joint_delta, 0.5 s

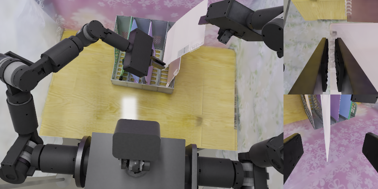R joints -92 -93 127 -49 3 -93 50, 419 -195 607, 43 37 -83, 8 89 44, 69. L joints -54 94 62 -78 -42 -58 90, 387 -62 361, -8 -77 -63, 100 -8 -3, 6. Camera -12 -12 1239, 30 2 -95, 8 -100 1

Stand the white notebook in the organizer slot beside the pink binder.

R494504508434490569501499 L502500500500495500504494
